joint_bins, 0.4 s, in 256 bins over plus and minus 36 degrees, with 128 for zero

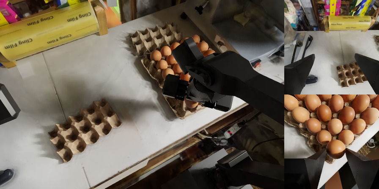R joints 1 72 48 -53 14 44, 239 -268 96, 22 -24 -95, -71 -70 1, 41. L joints -2 70 75 -45 0 -1, 351 219 290, 76 -3 -65, -3 -100 1, 86. Camera 70 5 611, 43 -23 -87, -47 -88 1

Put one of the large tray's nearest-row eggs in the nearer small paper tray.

128 126 142 112 128 127 108 128 128 128 128 128 128 255
